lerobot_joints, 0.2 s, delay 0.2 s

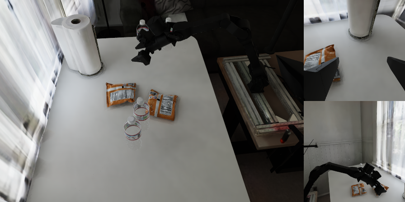R joints -15 123 101 -14 0 0, 587 -155 151, 78 -21 -59, -26 -97 1, 86. Camera 597 693 848, -6 -62 -78, -99 10 0
{"j1.pos": -14.8, "j2.pos": 123.0, "j3.pos": 101.1, "j4.pos": -14.0, "j5.pos": 0.1, "j6.pos": -0.1, "grip.pos": 99}

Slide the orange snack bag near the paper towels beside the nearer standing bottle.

{"j1.pos": -2.1, "j2.pos": 137.5, "j3.pos": 112.0, "j4.pos": -12.3, "j5.pos": 0.0, "j6.pos": -0.1, "grip.pos": 100}
